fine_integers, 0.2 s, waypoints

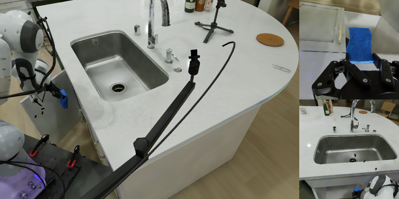R 509 224 649, 43 -22 -88, 53 84 5, 61. Camera -184 -617 1522, 67 24 -70, 34 -94 0
50915,22394,64905,7534,25345,-1219,6098

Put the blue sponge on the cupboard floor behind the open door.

53258,24314,59072,7968,24327,-1234,2177
